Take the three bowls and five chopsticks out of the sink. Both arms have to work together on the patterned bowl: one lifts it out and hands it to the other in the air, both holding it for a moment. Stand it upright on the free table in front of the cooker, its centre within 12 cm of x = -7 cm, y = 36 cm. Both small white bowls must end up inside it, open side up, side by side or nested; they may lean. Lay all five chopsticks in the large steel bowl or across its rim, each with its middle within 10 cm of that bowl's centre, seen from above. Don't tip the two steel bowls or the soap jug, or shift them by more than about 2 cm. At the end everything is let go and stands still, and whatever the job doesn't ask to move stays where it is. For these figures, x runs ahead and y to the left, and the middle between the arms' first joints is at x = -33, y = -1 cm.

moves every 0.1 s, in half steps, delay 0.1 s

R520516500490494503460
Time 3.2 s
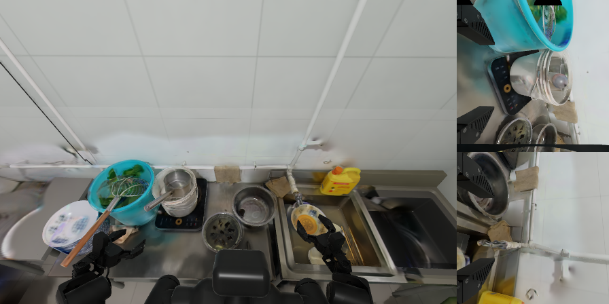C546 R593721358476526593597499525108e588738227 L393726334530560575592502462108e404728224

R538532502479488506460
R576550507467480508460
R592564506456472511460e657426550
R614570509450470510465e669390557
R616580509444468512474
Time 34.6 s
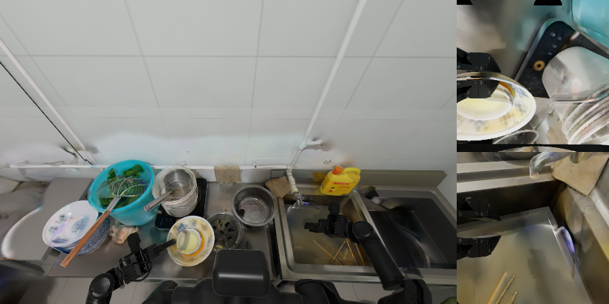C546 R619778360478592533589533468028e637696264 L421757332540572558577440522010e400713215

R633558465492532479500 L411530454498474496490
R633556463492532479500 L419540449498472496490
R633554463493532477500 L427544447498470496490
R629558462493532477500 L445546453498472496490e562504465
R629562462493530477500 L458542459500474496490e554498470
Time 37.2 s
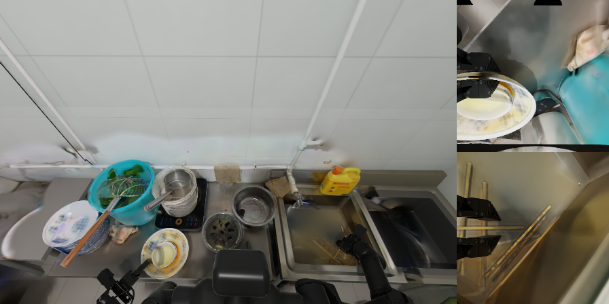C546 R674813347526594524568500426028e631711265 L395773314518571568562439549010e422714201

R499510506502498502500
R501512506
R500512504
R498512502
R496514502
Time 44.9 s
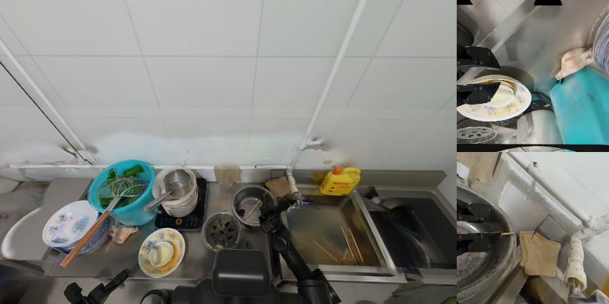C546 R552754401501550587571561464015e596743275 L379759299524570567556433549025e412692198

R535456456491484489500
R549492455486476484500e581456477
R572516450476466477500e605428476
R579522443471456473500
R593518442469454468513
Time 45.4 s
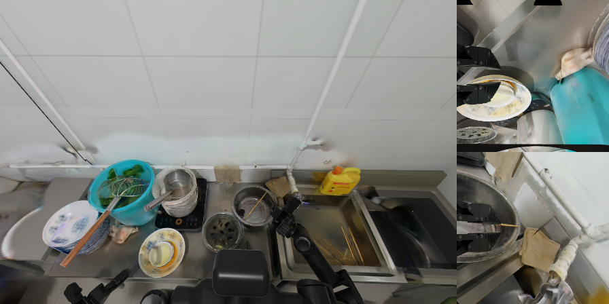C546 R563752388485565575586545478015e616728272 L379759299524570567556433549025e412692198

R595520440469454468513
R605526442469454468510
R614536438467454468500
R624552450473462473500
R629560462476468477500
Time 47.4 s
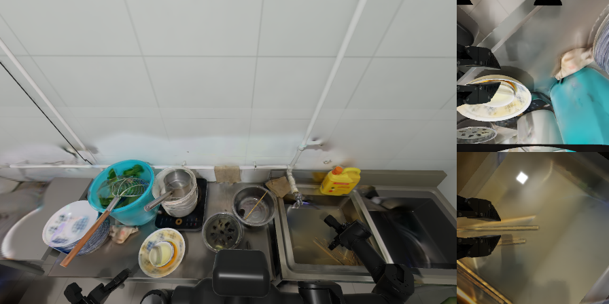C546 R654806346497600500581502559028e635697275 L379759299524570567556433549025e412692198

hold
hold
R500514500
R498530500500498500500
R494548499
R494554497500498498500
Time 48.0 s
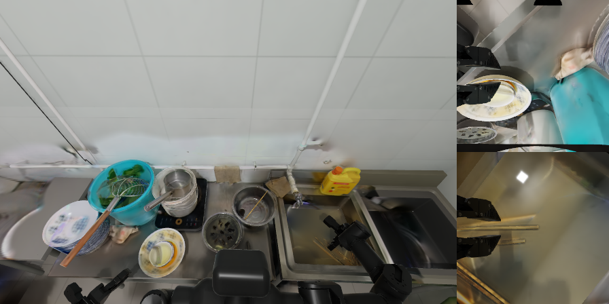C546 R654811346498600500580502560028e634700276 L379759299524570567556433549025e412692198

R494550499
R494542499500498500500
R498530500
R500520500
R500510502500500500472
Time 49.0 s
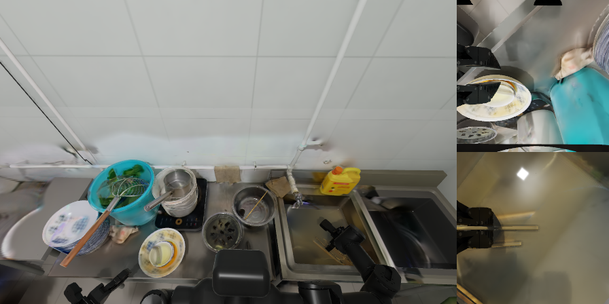C546 R654820347499600501579500561005e632705277 L379759299524570567556433549025e412692198

R496504496
R496504496
R496504496
R496504496
R496504496
R496504496
R496504496
R496504496
R496504496
R496504496
R496480496
R497456494
R498420502
R493400505500498502496
R460404520500490504496
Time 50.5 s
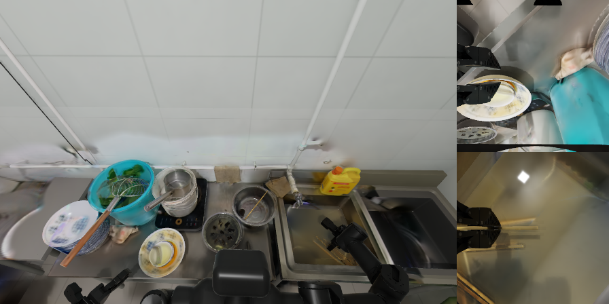C546 R651807346497600500579503561005e634699276 L379759299524570567556433549025e412692198

R430416528499486506496
R403416541501480510496
R404410545501478510496
R402406545501478510496
R398408543503478510496
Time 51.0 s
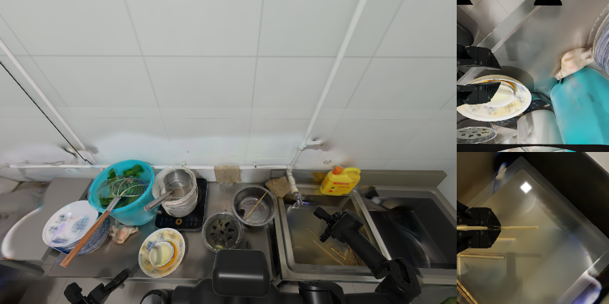C546 R630786352489599496568511573005e636692277 L379759299524570567556433549025e412692198

R397410539507476511496
R397408535509476509496
R398406529511474509496e496504514
R394406526515472510496e496504514
R397406520517472510496
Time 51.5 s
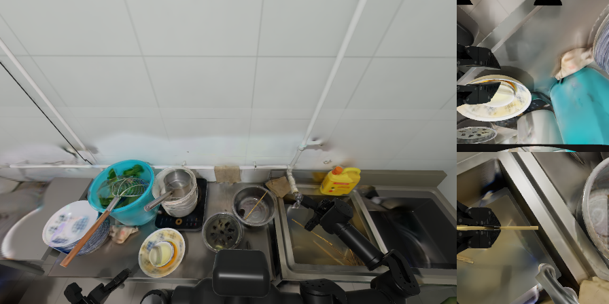C546 R606766359482598498551511585005e635691280 L379759299524570567556433549025e412692198

R398404514521470510496
R399402517523470509496
R400404515523470509496
R388418526521472510496
R379432535517474510496
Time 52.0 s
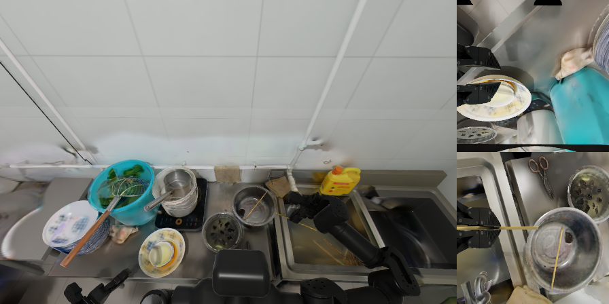C546 R577742363471595509525499597005e632692287 L379759299524570567556433549025e412692198

R372458546511478511496
R369474555507482511496
R376498562501490508496
R380514567499492508496
R383522569495494507496
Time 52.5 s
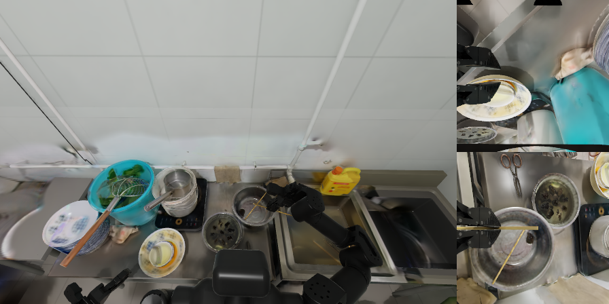C546 R546739376462592508512496599005e617700307 L379759299524570567556433549025e412692198

R385522571495496506496e410500582
R400524563497496506496e420496565
R417526553498496504496
R450552531
R472570513498500502496
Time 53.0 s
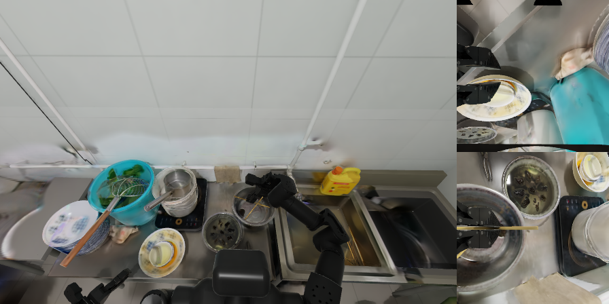C546 R523747390458591504508499600005e601704321 L379759299524570567556433549025e412692198

R498578498
R507572493
R509562493
R511558495
R506534499
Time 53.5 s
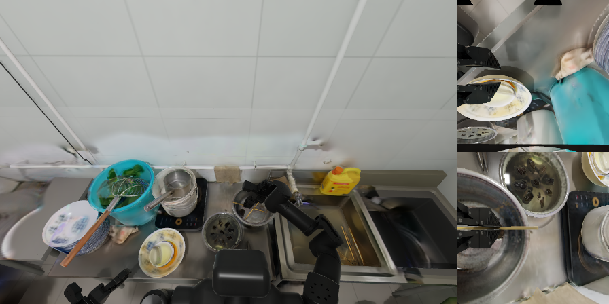C546 R522763388457590503508501600005e598710319 L379759299524570567556433549025e412692198

R506512501
R504498504
R504498504
R504498504
R504498504
R504498504
hold
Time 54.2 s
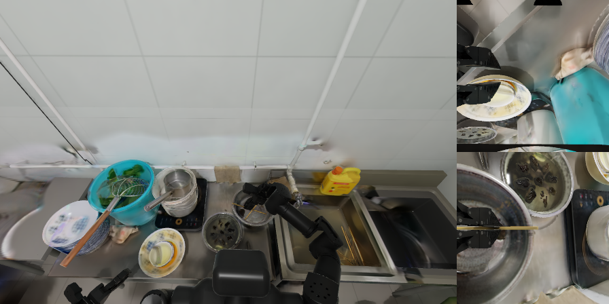C546 R523766388458590503509501600005e599712318 L379759299524570567556433549025e412692198

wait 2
R500498500502500500514
R500498500502500500512
R500498498500498500510
hold
R506472501
R510448501
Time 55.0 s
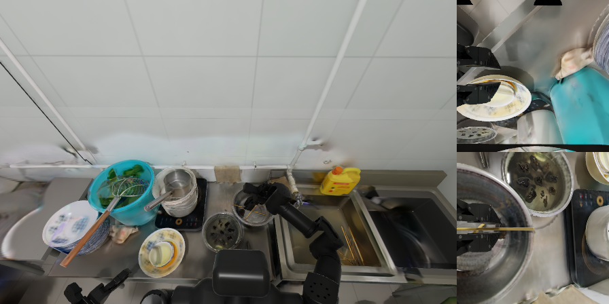C546 R524764388458591502508501600016e600710318 L379759299524570567556433549025e412692198

R518420502502500498500
R527406497
R552432482500504496500
R576466468501508494500
R601502447497512492500
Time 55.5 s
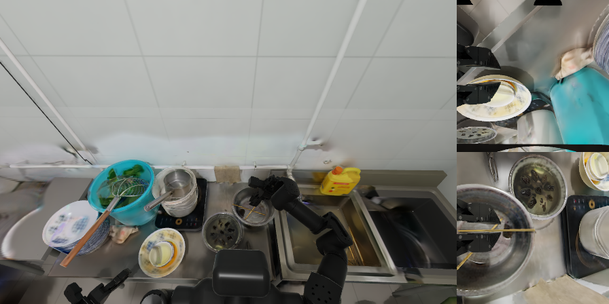C546 R532749386460592504511501599016e606704317 L379759299524570567556433549025e412692198

R614520437495514491500
R623526429493516489512
R625522430495518487512
R626526436495518487510
R628532438493518487500
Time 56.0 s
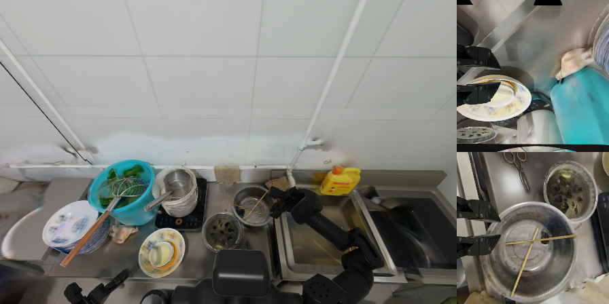C546 R565753369470595506526503596027e625699297 L379759299524570567556433549025e412692198

R631542446493518487500
R630546452493518487500
R631556461492520485500
R633560467492522485500
R628568474490524485500
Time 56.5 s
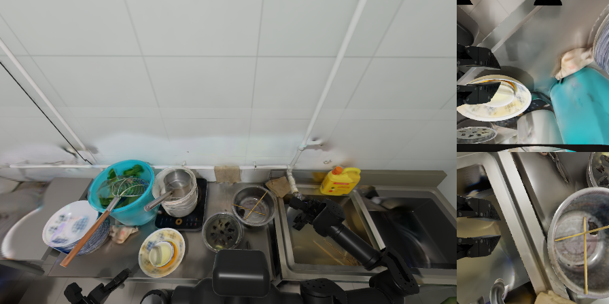C546 R598765359482598505543503590028e635691280 L379759299524570567556433549025e412692198

R629572482490524483500e504498482
R624576486492522485500
R623576484492524485500
R626574486492524485500
R620578486492522485500
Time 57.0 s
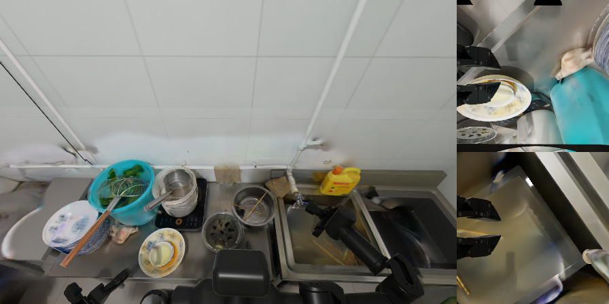C546 R627781357496600501560502580028e636691277 L379759299524570567556433549025e412692198

R621578484492522485500
R617578481491520487500
R610572472493516491500
R603568463495514493500
R583552461496510496500e491528495
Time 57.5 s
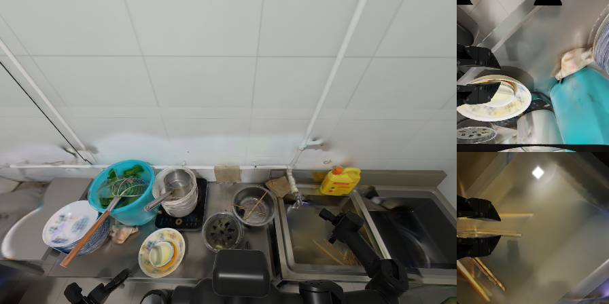C546 R660800351508600495573498569028e633700279 L379759299524570567556433549025e412692198

R557542462e495522489
R525522479
R507508491
hold
hold
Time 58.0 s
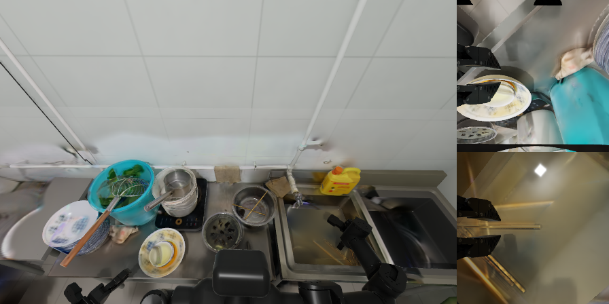C546 R667806347508599493574498567028e632704279 L379759299524570567556433549025e412692198

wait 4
R498514500
R498530498
R501544494498502502500
R501552492
R499548494498502502500
R499540494
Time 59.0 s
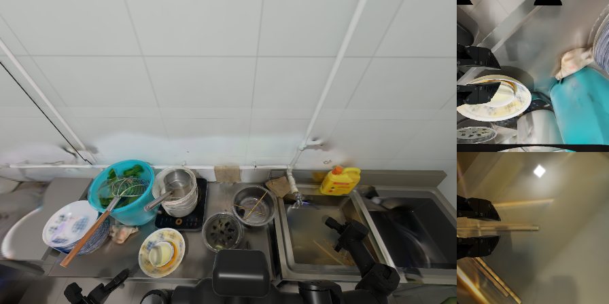C546 R667816346507599492575500567028e629709281 L379759299524570567556433549025e412692198

R500526498
R502518498
R502508500498500500472
R502504500498500500472
R498504498498500500481
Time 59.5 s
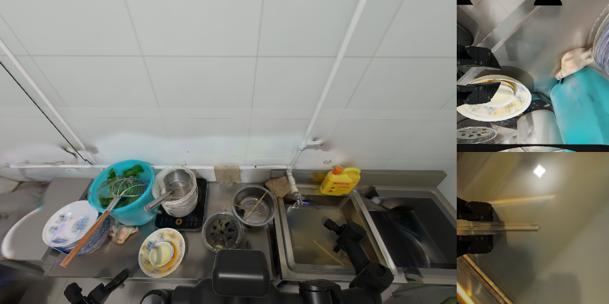C546 R667819346507599492575500566012e627712283 L379759299524570567556433549025e412692198

R496504496
R496504496
R496504496
R496504496
R496504496
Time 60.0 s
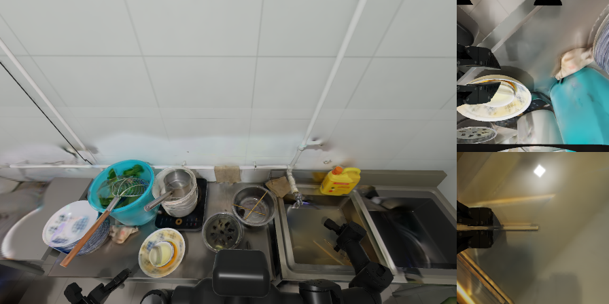C546 R667819346507599492575500566005e627712283 L379759299524570567556433549025e412692198

R496504496
R496504496
R496504496
R496504496
R496504496
R496504496
R496504496
R496504496
R496478496
R497452494
R496418502500500502496
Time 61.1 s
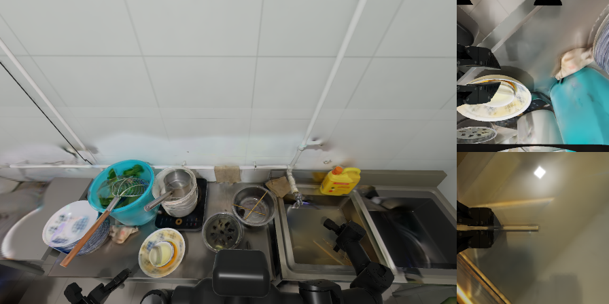C546 R666816345507599491575501566005e629709282 L379759299524570567556433549025e412692198

R487400507500498504496
R451408523499492506496
R420424535499488508496
R394430546501486512496
R394422548503486512496
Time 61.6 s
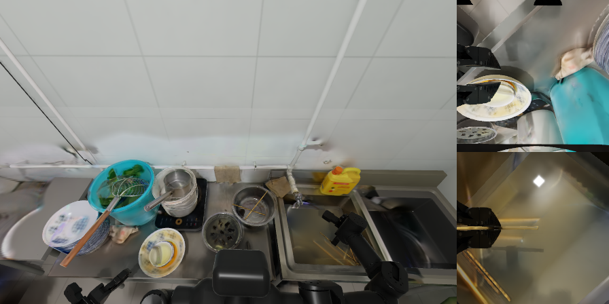C546 R650796350500599490570508571005e633700279 L379759299524570567556433549025e412692198

R392418546505484511496
R391418542507482511496
R389418536509478511496
R389416534511476511496e499494506
R388414527515476510496e502494502
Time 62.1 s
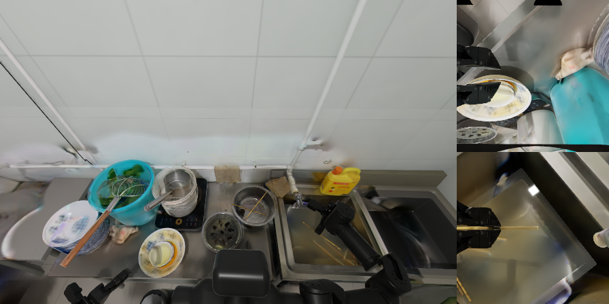C546 R624778358491599493558511581005e634697281 L379759299524570567556433549025e412692198

R383416523517474510496
R384418513517472510496
R386416515519472510496
R386414515521472510496
R382414513521470512496
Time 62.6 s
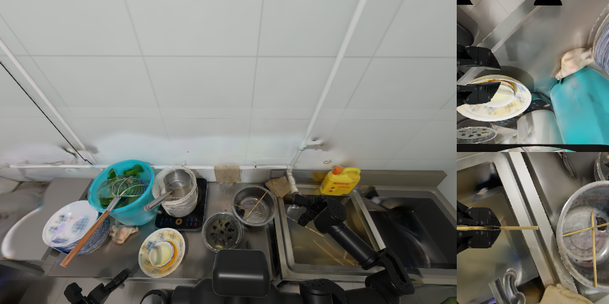C546 R592756363481598505534502594005e633696284 L379759299524570567556433549025e412692198

R382414513519470512496
R382414515519472510496
R376426526521474508496
R371438536519474508496e461508574
R370466550515478506496e446508588
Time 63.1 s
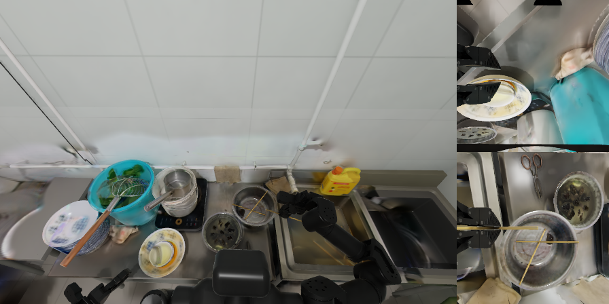C546 R564739367471595514513490599005e628699293 L379759299524570567556433549025e412692198

R374484566516484504496
R381514577510490501496
R390534584508494499496
R398540583506496499496
R403538577504496498496
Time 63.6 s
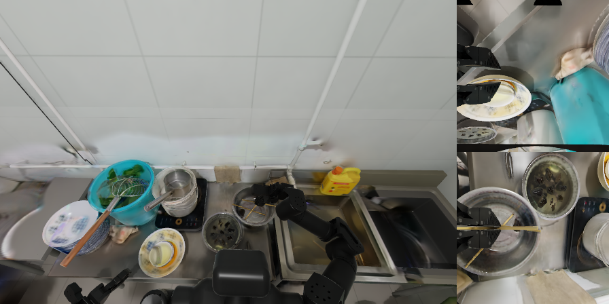C546 R534741385467592520503479598005e610704314 L379759299524570567556433549025e412692198

R432552563
R459568546504498498496
R496578522
R512580503
R522572501
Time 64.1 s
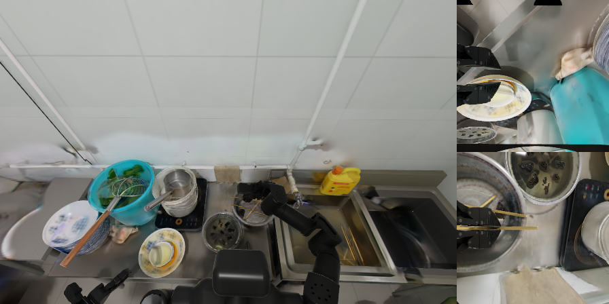C546 R522756397467592523500476597005e598710320 L379759299524570567556433549025e412692198

R522562501
R516536500
R510514499
R504498502
R504498502
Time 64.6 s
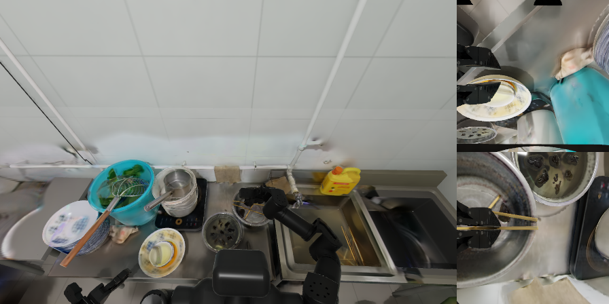C546 R525766396468592522500477597005e599714316 L379759299524570567556433549025e412692198

R504498502
R504498502
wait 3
R502498500500500500514
R502498500500500500512
R500498500500500500510
R500498498
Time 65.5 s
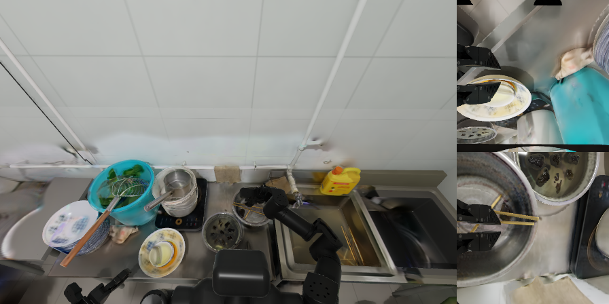C546 R525766397468592523501476597015e599713317 L379759299524570567556433549025e412692198

R502474496
R506452497
R514424500502502500500
R521412494502504498500
R544434485502508498500
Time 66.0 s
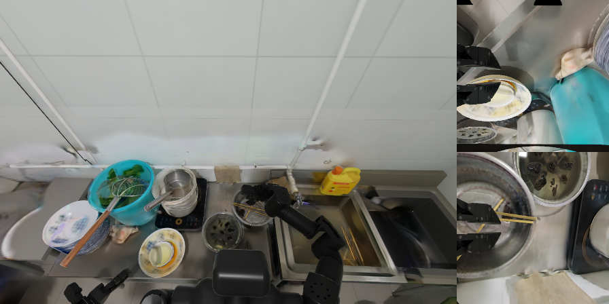C546 R527755395468592522502477597016e602710317 L379759299524570567556433549025e412692198

R565462477504512498500
R595502465502518498500
R608524454500522498500
R621532449500524498500
R623528448502524498500
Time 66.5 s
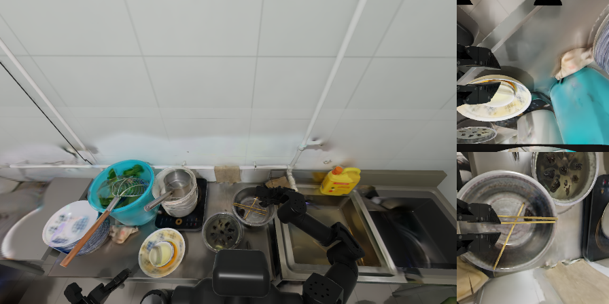C546 R551751387474592529517474595016e616707304 L379759299524570567556433549025e412692198

R627528446500526498484
R625532446500528498484
R624536450500528496490
R626542450500530496500
R626548456500532498500
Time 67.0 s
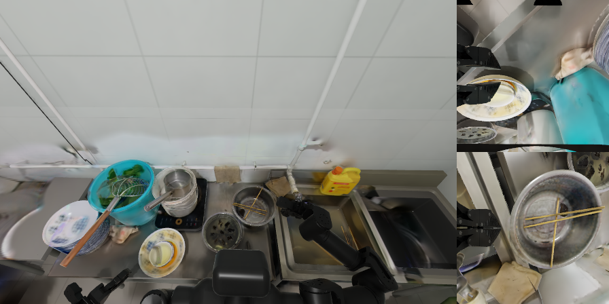C546 R582758376484591537540471587000e630707281 L379759299524570567556433549025e412692198

R626554458500534498500
R625562462500536496500
R623568464498538498500
R618572467500538498500
R620572475502540498500
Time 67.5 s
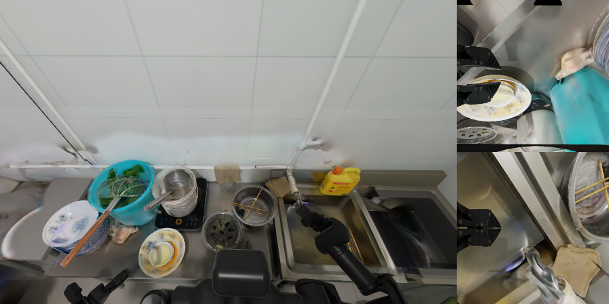C546 R613771369499590543564468570000e631711263 L379759299524570567556433549025e412692198

R616576475500542498500
R617574477502542498500
R615572477502542498500
R616572475502544498500
R614570475504550498500
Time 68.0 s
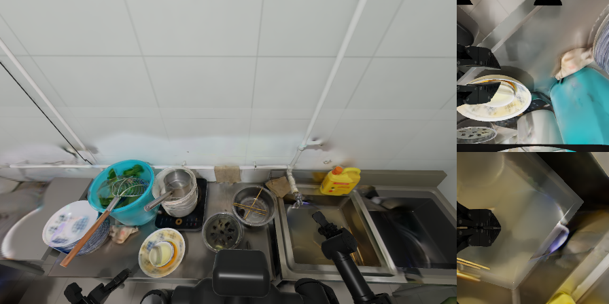C546 R640788364515589542583465544000e624721256 L379759299524570567556433549025e412692198

R614568473504554496500
R606564472504556498500
R598560473504556498500
R575546480504544498500
R552534486504532500500
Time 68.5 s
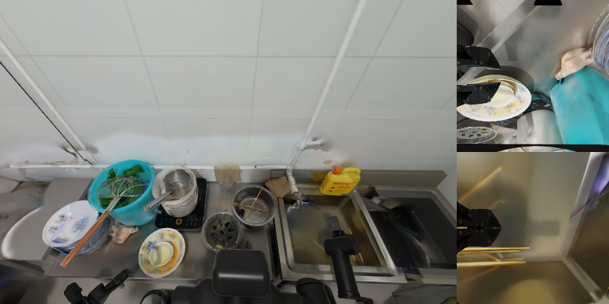C546 R669805356537587532592462498000e613733262 L379759299524570567556433549025e412692198

R529516495502516500500
R508506499
hold
hold
hold
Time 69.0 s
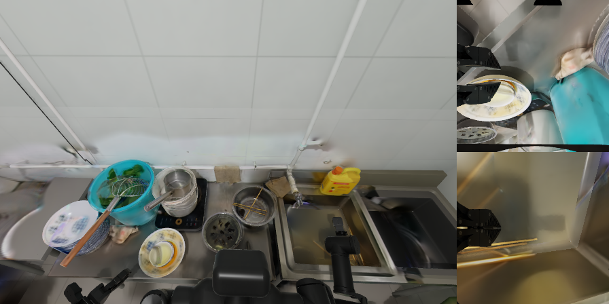C546 R673806355539587530592462491000e610736266 L379759299524570567556433549025e412692198

R512504515505502494500
R525506531511504493500
R537510548517506492500
R551510562519508488500
R554512571522510486500
R556510577524510485500
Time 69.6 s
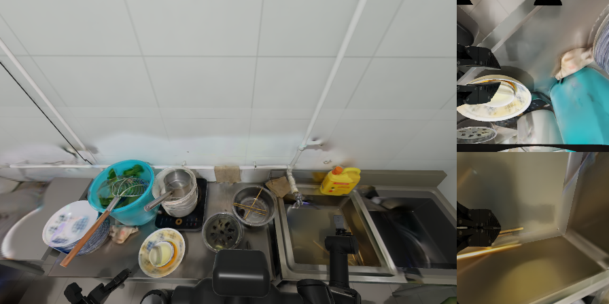C546 R684808369550577540587454480000e607737275 L379759299524570567556433549025e412692198

R549516566519508490500
R540524553515506494500
R530530536509504495500
R520540520
R513530510
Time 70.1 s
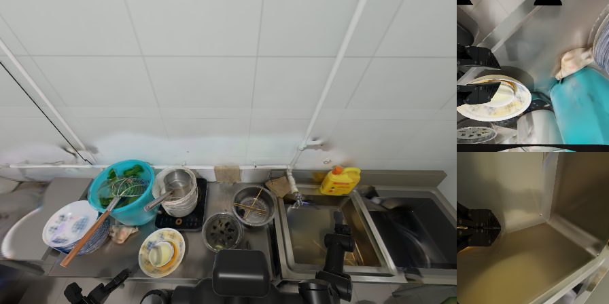C546 R693815380557568547582451471000e605733289 L379759299524570567556433549025e412692198

R508516503
R502506502
R496504500
R492502501
R488504499
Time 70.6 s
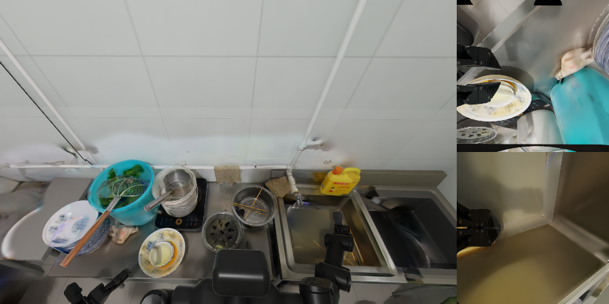C546 R693817381557568546582451471000e605730295 L379759299524570567556433549025e412692198

R486504496
R484502498
R500502498
R517502496
R521502494
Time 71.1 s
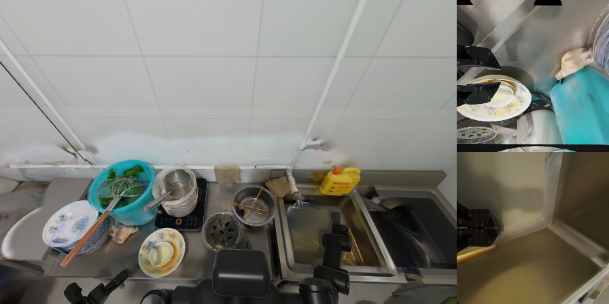C546 R692817381557568546582451471000e604732293 L379759299524570567556433549025e412692198

R514500498
R506500483494500501500
R502502466490500501500
R501502458482500502500
R501504458473500503500
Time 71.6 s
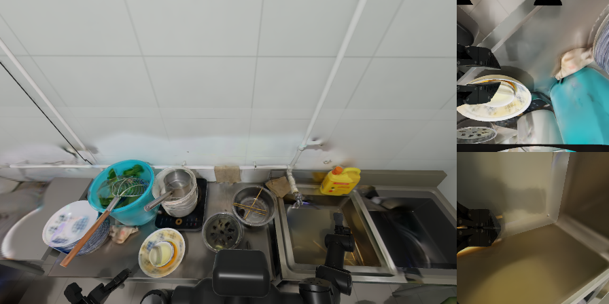C546 R694818376556572541583450474000e606731292 L379759299524570567556433549025e412692198

R501502460471500505500
R498502464473500505500
R499502472484500502500
R500502482
R502502486
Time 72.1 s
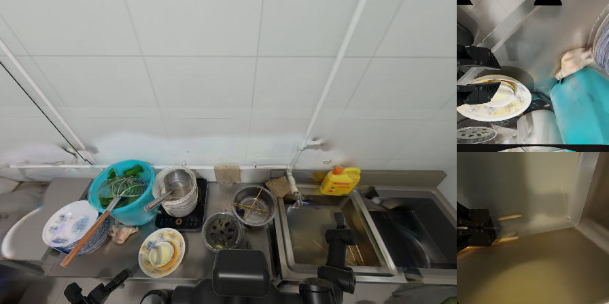C546 R693818368554579528584448483000e607730292 L379759299524570567556433549025e412692198

R502504486
R504504486
R503504488
R503504488
R503504488
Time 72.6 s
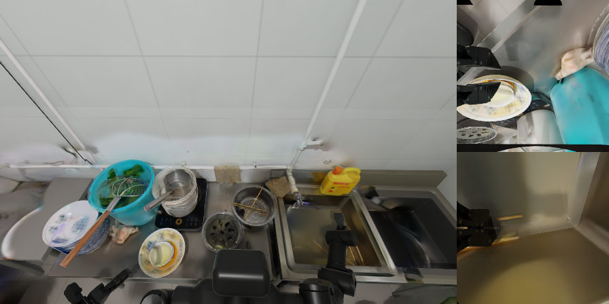C546 R693818368554579529584449483000e607731291 L379759299524570567556433549025e412692198

R503504488
R503504488
R503504488
R503504488
R499506488502508504500
R497506490503514506500
R491504487511526509500
R487504486521536512500
R479504488515526510500
R471506489505512507500
